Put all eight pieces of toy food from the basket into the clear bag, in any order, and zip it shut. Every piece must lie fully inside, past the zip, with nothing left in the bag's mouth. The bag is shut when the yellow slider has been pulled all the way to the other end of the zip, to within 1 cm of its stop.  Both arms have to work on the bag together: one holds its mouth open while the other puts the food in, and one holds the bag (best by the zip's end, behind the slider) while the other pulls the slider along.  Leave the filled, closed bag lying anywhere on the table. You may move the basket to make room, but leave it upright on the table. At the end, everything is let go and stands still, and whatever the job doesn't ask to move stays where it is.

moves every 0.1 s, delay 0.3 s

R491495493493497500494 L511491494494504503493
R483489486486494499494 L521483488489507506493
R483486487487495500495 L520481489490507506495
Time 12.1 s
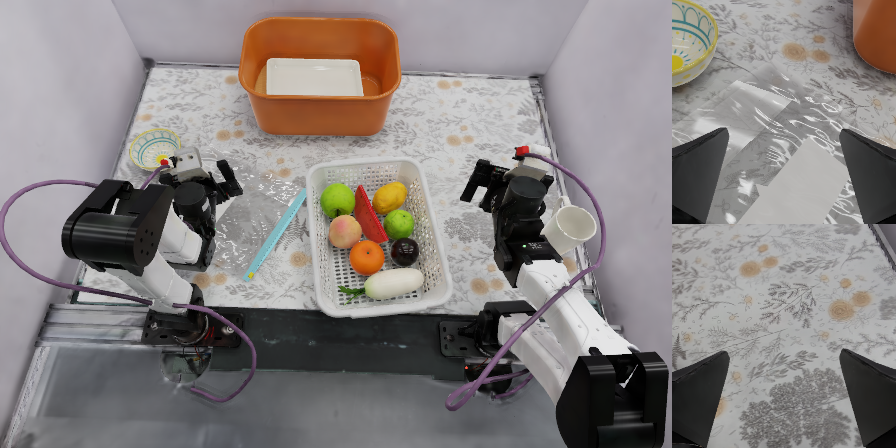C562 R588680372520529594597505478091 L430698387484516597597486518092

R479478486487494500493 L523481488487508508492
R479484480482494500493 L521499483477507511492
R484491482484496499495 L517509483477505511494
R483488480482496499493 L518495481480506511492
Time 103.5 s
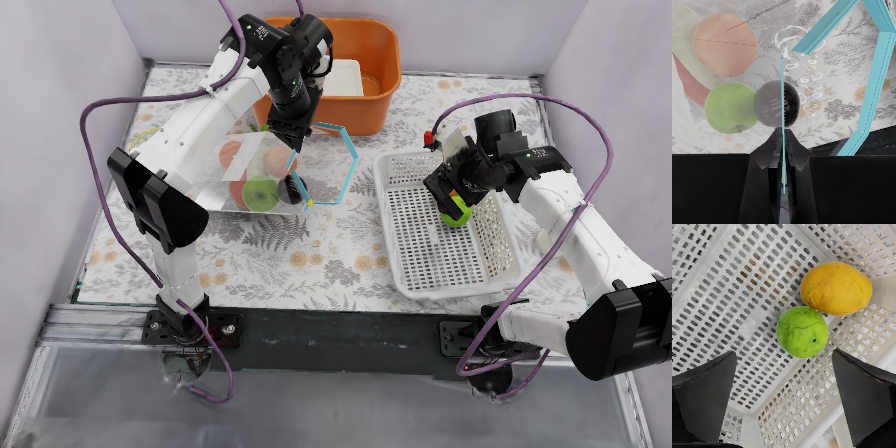C562 R563680360471585545568485572078 L485655370513595529594498465001

R518515488496499493500
R518514488496499493500
R516514489496499494500
R516514489496499494500
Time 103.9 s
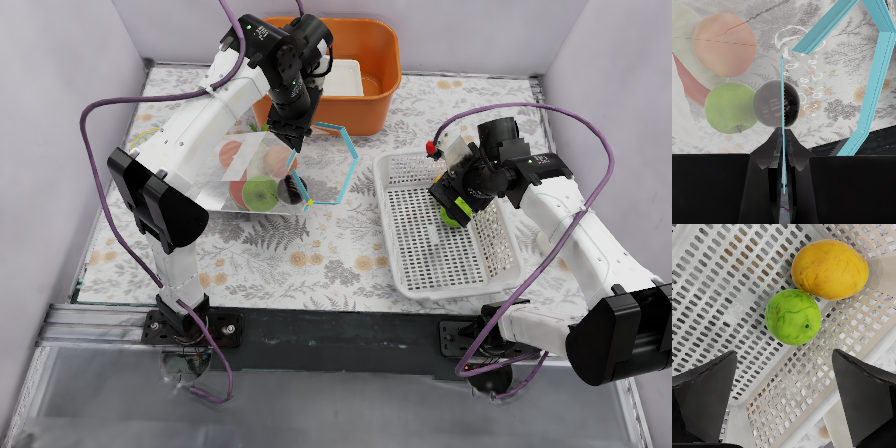C562 R567682359477586545566480573078 L485655370513595529594498465001

R513513489496499495500
R511512490496499496500
R508510490496499497500
R507510490495500498500
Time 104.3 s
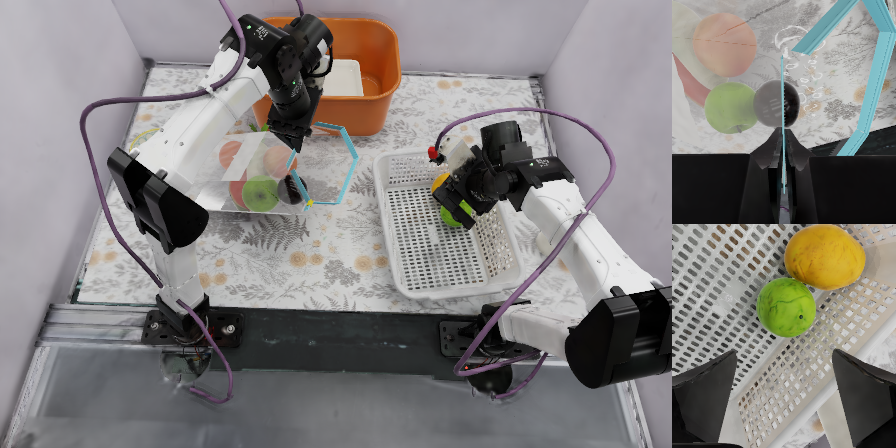C562 R570684358481587545564477573078 L485655370513595529594498465001

R506510490495500499500
R506510490495500499500
R505509490495500499500
R503506492496500499500
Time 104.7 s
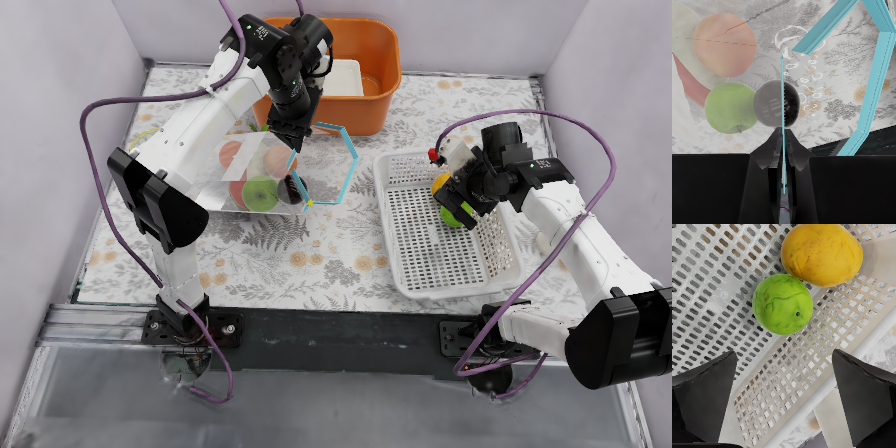C562 R571684358482587545564475573078 L485655370513595529594498465001

R501504493497500499500
R501503495
R500502496
R500500498
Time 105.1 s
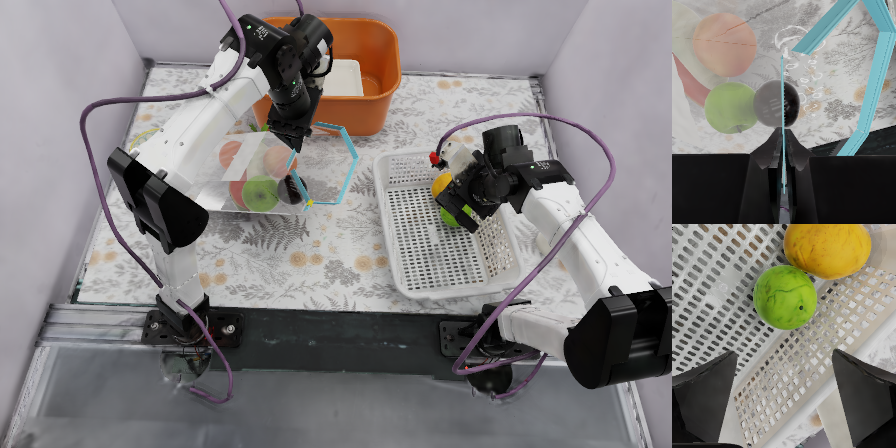C562 R573686357483589543564476573078 L485655370513595529594498465001

hold
hold
hold
hold
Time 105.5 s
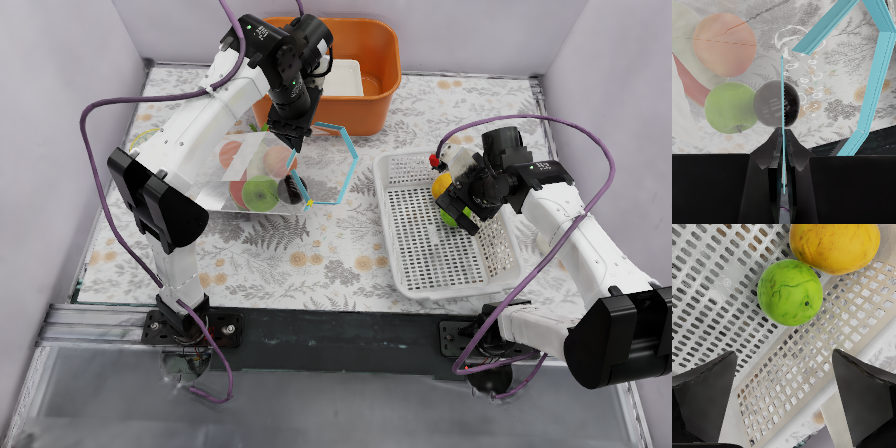C562 R573687356484590541564478574078 L485655370513595529594498465001

hold
R499512509 L494495502501500500499
R498525516 L489490504502500500499
R498530519 L487488504503500499499
R497532522 L484484505504501499499
R496526525504500501500 L482482504505501499499
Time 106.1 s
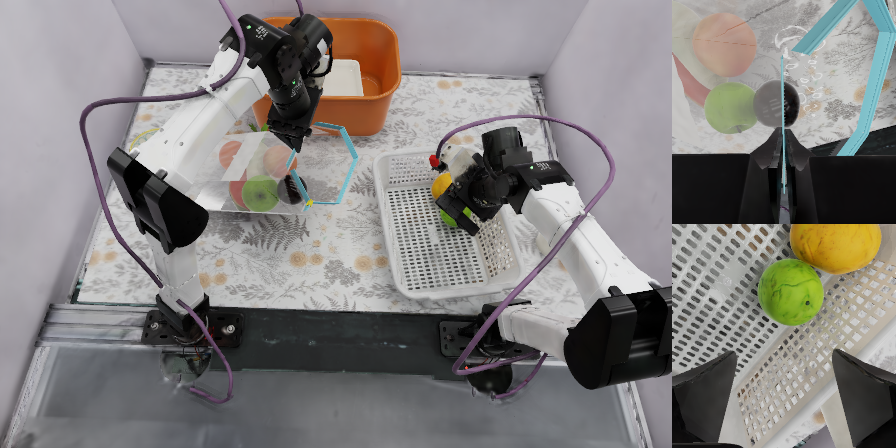C562 R573688356484590541564478574078 L484654371513595529594498465001

R495522525505500501500 L480477504506502498499
R495522523504500501500 L478473504507502498499
R495520521504500501500 L484476502506502498499
R494520520504500501500 L491481499506502498499
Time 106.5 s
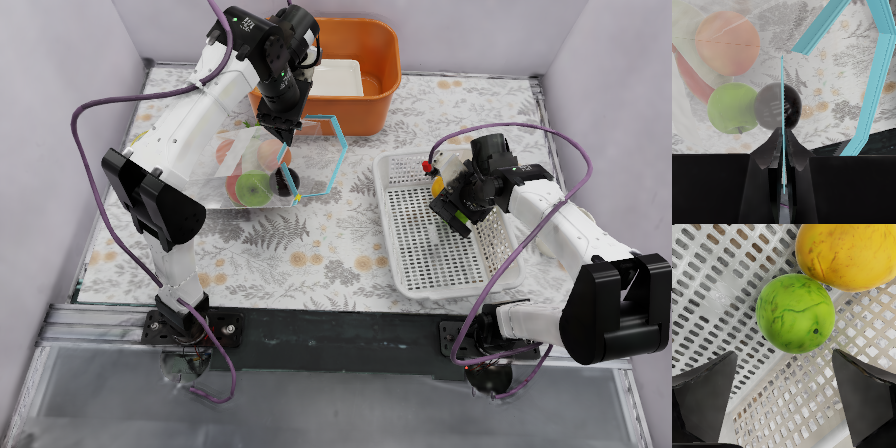C562 R572698359484591538563480575078 L480653373513594530594498466001

R495514515504500501500 L498487497504502498499
R497508512503500501500 L500490496504502498499
R498502509503500501500 L500491497503502498499
R499501507 L500491497503501499499
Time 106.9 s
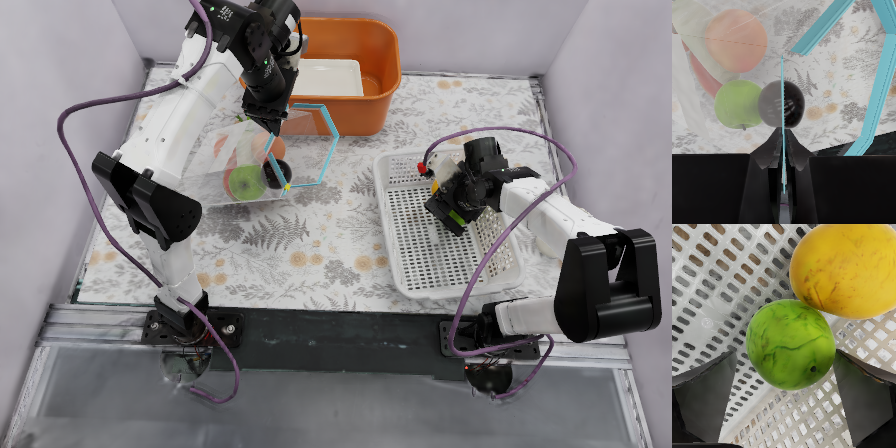C562 R572704363484591539563479574078 L475649375513593533594498466001

R498502506502500500460 L507498495501501499499
R499502505502500500460 L514506494
R500487502501500500460 L518512494498500500499
R501472498500500500460 L522516494497500501499
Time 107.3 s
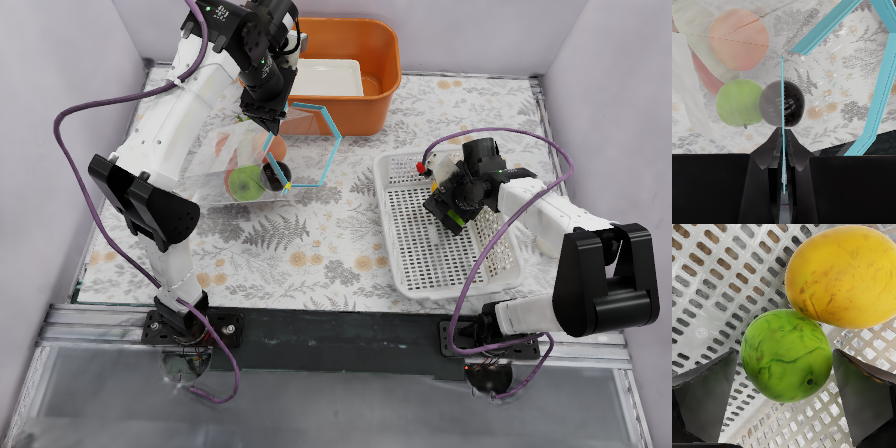C562 R572705364484590541564478574073 L475647375514593534594498465001

R502461496500500500460 L521515496497498500499
R498448497500500505460 L522519497496497501499
R495445497499501510490 L524524498495497501499
R489451495496501516490 L519521500496497502499
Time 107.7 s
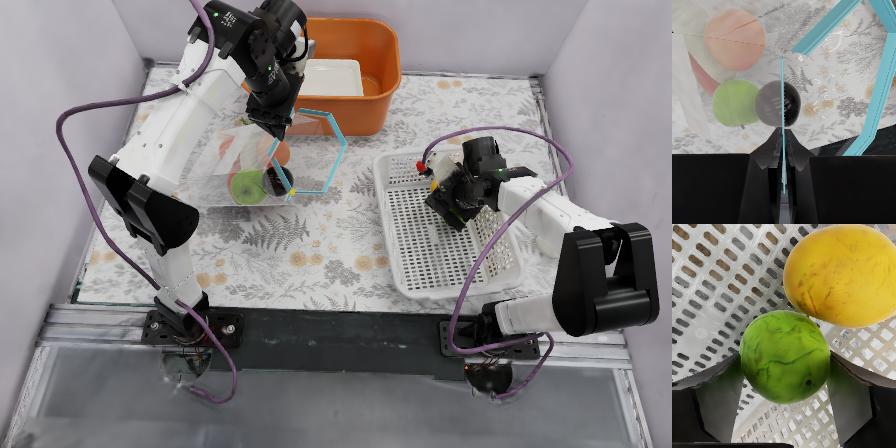C562 R572703365484590540564478574062 L478649372516593533593498462001

R484459493493501522490 L514520503497497502499
R473464490492501526490 L509516505497496502499
R465465489491501528490 L506514505498496502499
R456466488491501528490 L505513505498496502499
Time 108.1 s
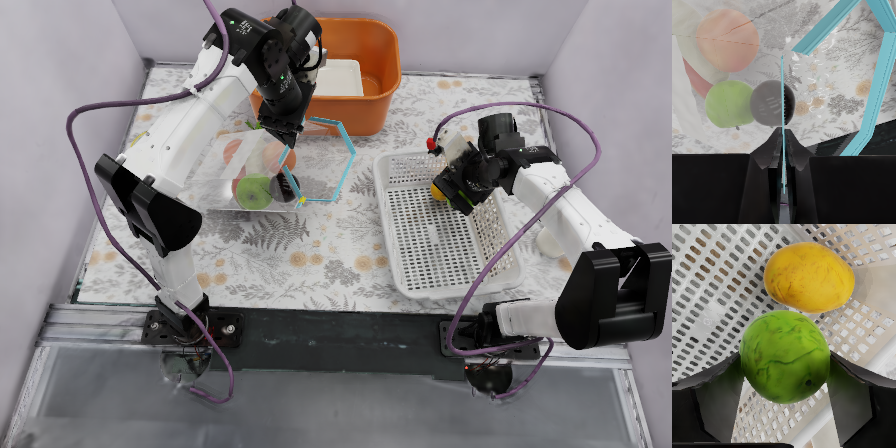C562 R571688367477587543566481573062 L483651370516594531592497462001

R452466488492501528490 L505513505498497502499
R458473489493501523490 L505513504498497503499
R456473488493500523490 L503510503498498503499
R453470489494500523490 L500505501
